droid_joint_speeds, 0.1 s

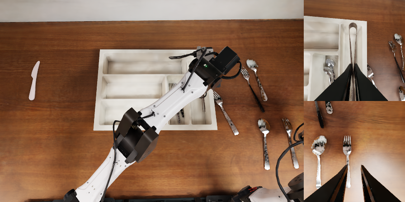R joints -58 94 57 -40 -17 -58, 216 -501 68, 37 -3 -93, 2 -100 4, 31. L joints -49 146 143 -62 -18 -45, 430 -157 102, 47 -9 -88, -1 -100 10, 9. Camera 30 35 886, 37 -2 -93, -2 -100 1

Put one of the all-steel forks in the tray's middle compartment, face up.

[0.04, 0.18, -0.28, 0.50, 0.03, 0.09, 0.66, -0.03, 0.20, -0.17, 0.24, -0.09, 0.05, 1.00]
